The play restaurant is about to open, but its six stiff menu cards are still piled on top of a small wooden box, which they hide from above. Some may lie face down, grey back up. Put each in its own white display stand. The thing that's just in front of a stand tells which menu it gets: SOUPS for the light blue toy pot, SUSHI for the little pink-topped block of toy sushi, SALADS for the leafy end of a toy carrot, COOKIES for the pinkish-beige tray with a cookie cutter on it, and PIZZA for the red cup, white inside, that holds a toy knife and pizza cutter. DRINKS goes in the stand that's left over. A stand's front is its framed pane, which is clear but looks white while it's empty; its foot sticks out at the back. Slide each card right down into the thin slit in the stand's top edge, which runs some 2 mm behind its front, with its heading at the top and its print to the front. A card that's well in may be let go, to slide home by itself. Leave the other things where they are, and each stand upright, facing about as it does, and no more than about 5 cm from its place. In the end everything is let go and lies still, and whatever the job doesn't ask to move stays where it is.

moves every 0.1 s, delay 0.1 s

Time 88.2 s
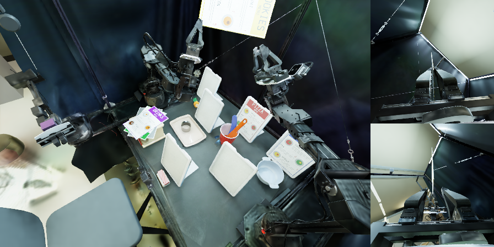C550 R559554377459425552501556583035 L513539387517418555500444417001

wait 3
R497493505
R489479515
R482465521
R483466518
R490479509
R498490503
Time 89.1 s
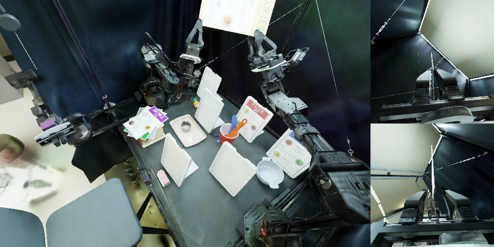C550 R553545384458425552501557582035 L513539387517418555500444417001

R501496501
R501497500
R502497500
R501497499
R501498499
hold
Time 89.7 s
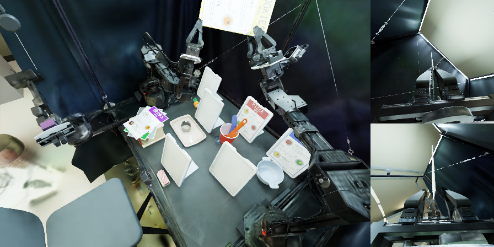C550 R553544384458425552501557582035 L513539387517418555500444417001

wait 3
R501499500500500500465
R501499500500500500465
R500499500500500500479
hold
hold
